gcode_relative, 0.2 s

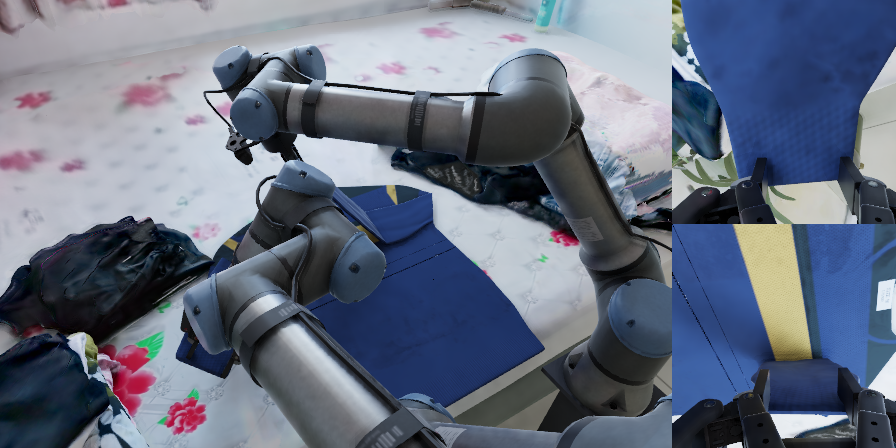R 609 33 226, -4 -40 -92, 99 -14 2, 51. L 239 363 244, -7 58 -81, -60 -67 -43, 51. Camera -208 392 866, 66 -36 -66, -47 -88 0

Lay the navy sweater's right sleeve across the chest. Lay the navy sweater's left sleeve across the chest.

T1 G91 G1 X1.6 Y5.3 Z-5.1 A3.6 B0.0 C-0.1 S10.6
T2 G91 G1 X0.0 Y0.0 Z0.0 A0.0 B0.0 C0.0 S11.3
